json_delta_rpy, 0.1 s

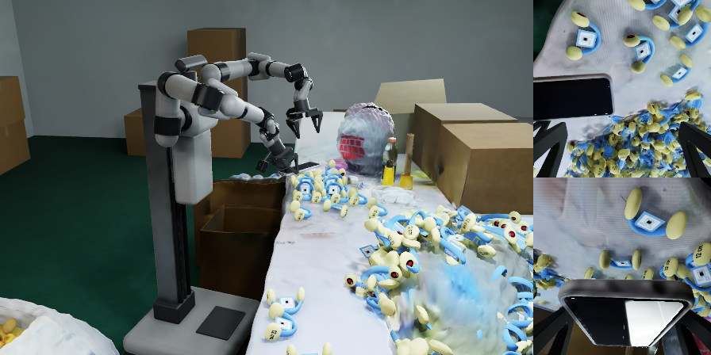R 360 78 216, 43 30 -85, -77 62 -17, 79. L 388 213 330, 28 -7 -96, 65 75 13, 89. Camera 881 -1586 820, -33 88 -34, 94 35 0

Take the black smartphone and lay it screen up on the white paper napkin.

{"right": {"grip": 0.42}, "left": {"position": {"x": 0.4, "y": -2.6, "z": -1.9}, "rotation": {"roll": -0.9, "pitch": 0.3, "yaw": 0.5}, "grip": 1.00}}
